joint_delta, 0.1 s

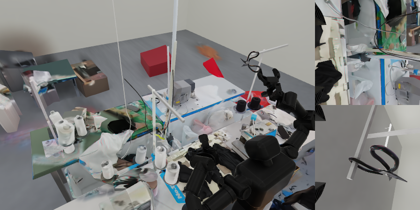R joints 54 -101 -118 -119 83 -36 65, 431 -428 723, 78 -42 47, 47 88 1, 94. L joints 17 86 55 -150 154 37 72, 368 226 291, 80 -13 -59, -15 -99 2, 94. Camera -289 914 1371, 69 -40 -61, -51 -86 0

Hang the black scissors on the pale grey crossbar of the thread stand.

done
